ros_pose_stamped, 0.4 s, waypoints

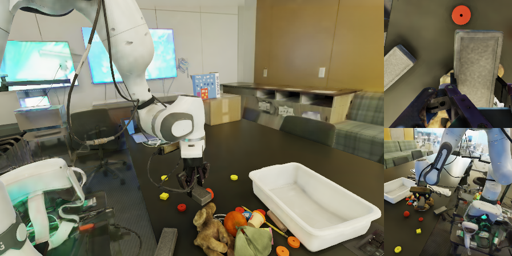R 499 110 127, -1 1 -100, 96 29 0, 44. Camera 262 -432 552, 39 87 -30, 91 -42 -6
pose: {position: {x: 0.4985, y: 0.1104, z: 0.1269}, orientation: {x: -0.594, y: -0.805, z: -0.002, w: 0.006}}
gripper: {position: 0.0440}

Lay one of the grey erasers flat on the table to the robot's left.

pose: {position: {x: 0.5182, y: 0.2226, z: 0.0719}, orientation: {x: -0.622, y: -0.783, z: -0.002, w: 0.000}}
gripper: {position: 0.0036}
